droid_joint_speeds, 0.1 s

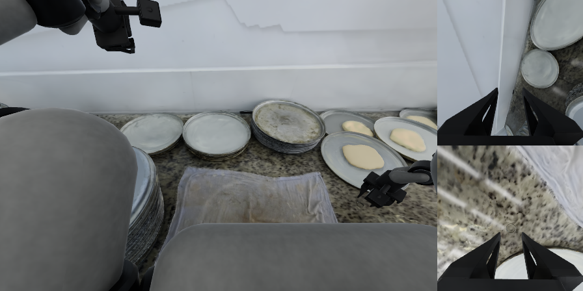R joints -24 81 -43 -78 -34 -47 -42, 338 -474 38, -7 11 -99, 82 58 0, 39. L joints -33 87 3 -140 6 48 -54, 559 297 491, 77 6 -64, -62 -15 -77, 46. Torso joints 682. Base. Camera 63 60 609, 70 0 -72, 0 -100 -1

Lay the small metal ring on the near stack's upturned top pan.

[0.04, -0.05, 0.00, 0.06, -0.07, 0.00, 0.05, 0.57, 0.00, 0.00, 0.00, 0.00, 0.00, 0.00, 0.00, 0.50, 0.000, 0.000, 0.000, 0.00]
